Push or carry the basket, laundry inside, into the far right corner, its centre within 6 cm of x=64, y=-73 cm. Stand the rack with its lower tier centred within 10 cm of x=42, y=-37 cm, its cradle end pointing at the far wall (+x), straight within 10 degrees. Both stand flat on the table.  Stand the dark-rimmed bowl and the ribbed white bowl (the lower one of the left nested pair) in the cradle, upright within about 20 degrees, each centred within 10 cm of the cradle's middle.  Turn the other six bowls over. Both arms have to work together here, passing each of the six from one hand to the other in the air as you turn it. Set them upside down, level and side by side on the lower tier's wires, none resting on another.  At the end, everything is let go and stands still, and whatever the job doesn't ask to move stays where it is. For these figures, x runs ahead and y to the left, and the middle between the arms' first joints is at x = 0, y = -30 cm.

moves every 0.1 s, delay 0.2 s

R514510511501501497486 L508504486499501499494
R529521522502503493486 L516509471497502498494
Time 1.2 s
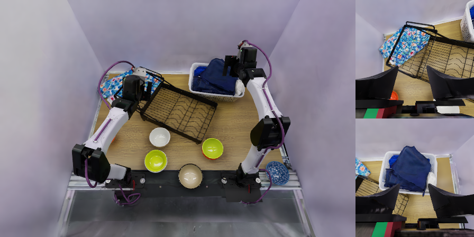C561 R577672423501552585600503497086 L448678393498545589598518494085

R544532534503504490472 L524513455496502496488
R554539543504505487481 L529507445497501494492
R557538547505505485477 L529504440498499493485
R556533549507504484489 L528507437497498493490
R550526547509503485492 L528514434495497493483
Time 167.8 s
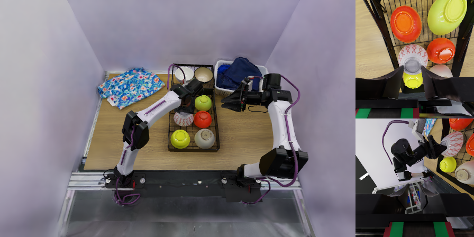C561 R547658358408526531524597491030 L509705377506589545599501486053

L498519504
L498514504499500499490
L498512503
L498509503
L497509501
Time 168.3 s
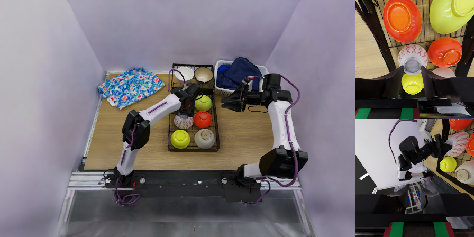C561 R547658358408526531524597491030 L509712377507590543599499485053

L496508500
L496507500
L496507500498500501518
L496507499498500501518
L496507499498500501517
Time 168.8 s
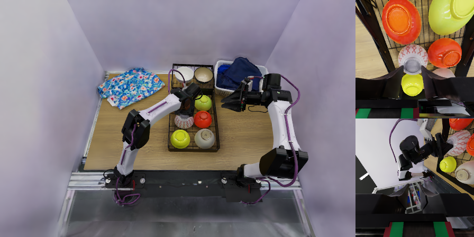C561 R547658358408526531524597490030 L509713378508590543599498485053

L495507499
L495506498
L497504498
L498503498
L499496498
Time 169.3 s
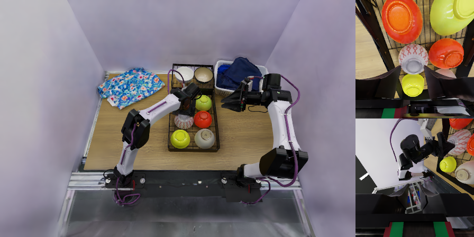C561 R547658358408526531524597490030 L508714378508590543599498486069

L499489498
L494476491
L489463486
L479454475
L472445466
L477455471
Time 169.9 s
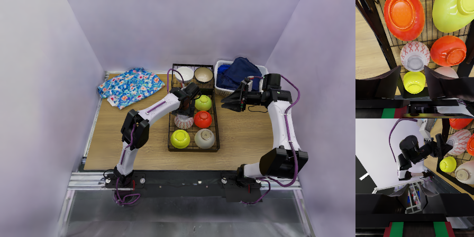C561 R547658358408526531524597490030 L506711376506591541599500485069

L485473479
L493494489
L497509493496500504500
L497510494496500504500
L499509495497500504500
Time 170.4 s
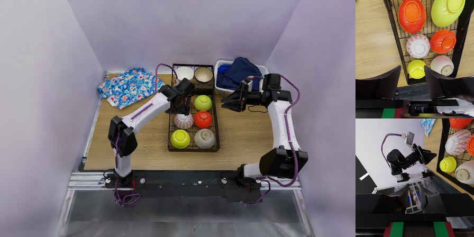C561 R547658358408526531524597490030 L500696370510589545599496485069

L499509497497500503500
L499508499498499503500
L500505500
hold
L501498501
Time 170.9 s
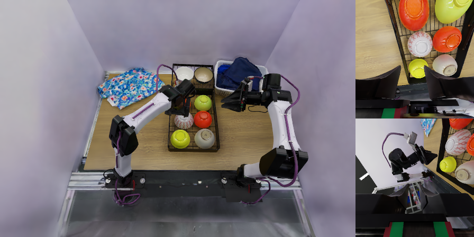C561 R547658358408526531524597490030 L499698369507591542599499486069

L502496502
L502496502
L501496502
L501496502
L501496502
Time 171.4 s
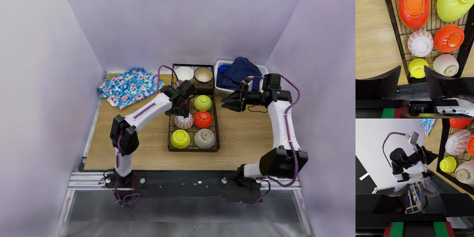C561 R547658358408526531524597490030 L499699368506591541599499486069

L501496502
L501497502
hold
hold
hold
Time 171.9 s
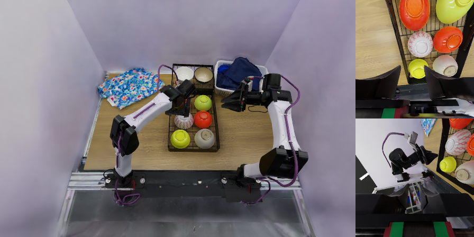C561 R547658358408526531524597490030 L499698369506590542599499486069

hold
L508507508
L517514516502500500500
L523521523503500501500
L526527525503500501500
L523527522503499501500
L520523520504499499500
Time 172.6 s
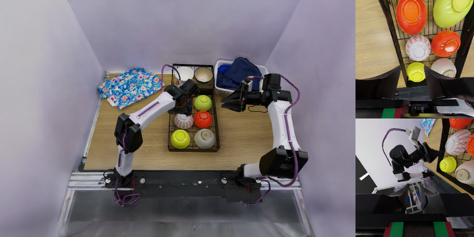C561 R547658358408526531524597490030 L503702373505590543599501486069

L514519514504499499500
L510517511504499498500
L507517508503499498500
L504520504
L501519502
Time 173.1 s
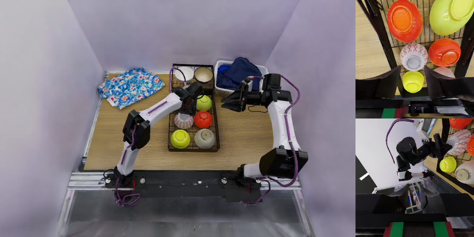C561 R547658358408526531524597490030 L509709378505589545599501487069

L500515501
L501510501
L500510500
L499510499500500501460
L499510499499500501460
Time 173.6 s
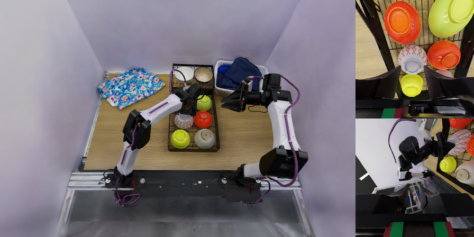C561 R547658358408526531524597490030 L510712379506588547599500487069

L499509499499500501460
L497508498498500502468
L497508498498500502473
L496508497498500503490
L495508497498500503500
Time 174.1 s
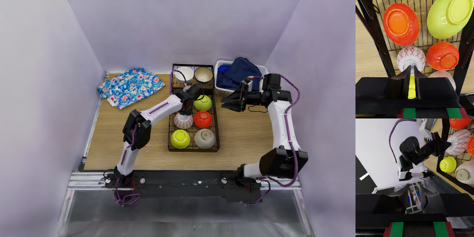C561 R547658358408526531524597490030 L511712379507587548599499487005

L495507497498500503500
L495507497498500503500
L493507496498500503500
L491506496498500503500
L490506495498500502500
L489505494497501502500
L489505493497501503500
L487504492496501503500
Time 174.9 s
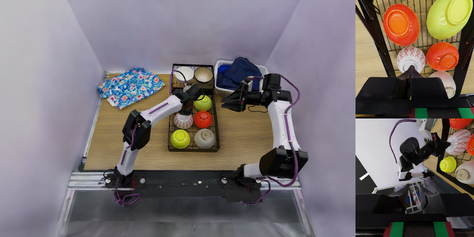C561 R547658358408526531524597490030 L511712379507587549599499487000

L487504492496501503500
L487504492496501503500
L488504492495501504500
L488504492495501504500
L487504492495501504500
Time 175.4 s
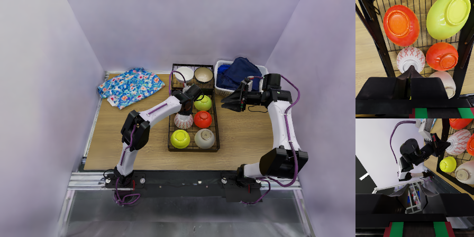C561 R547658358408526531524597490030 L511712379508586550599498487000

L488504493495501504500
L488504493495501504500
L488504493495501504500
L488504493495501504500
L488504493495501504500
L488504493495501504500
L488504493495501504500
L488504493495501504500
L488494493495501504500
L488484493495501504500
L487472492495501504514
L490460493497501502510
L492449493500501499525
L492442492502501497514
L488445488503501496525
